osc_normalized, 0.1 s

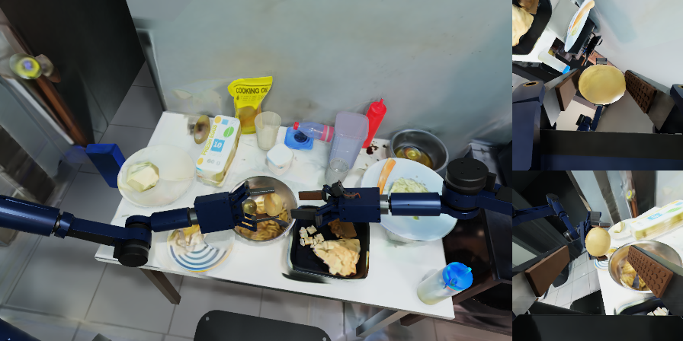R 387 -32 273, 1 95 -31, 86 -17 -48, 74. L 395 20 251, 28 -95 12, 52 26 81, 58. Camera 17 -1 931, 56 9 -82, 16 -99 0

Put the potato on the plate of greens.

[-0.007, 0.002, 0.001, 0.000, 0.000, 0.000, -0.99, 0.000, 0.000, 0.000, 0.000, 0.000, 0.000, -0.42]
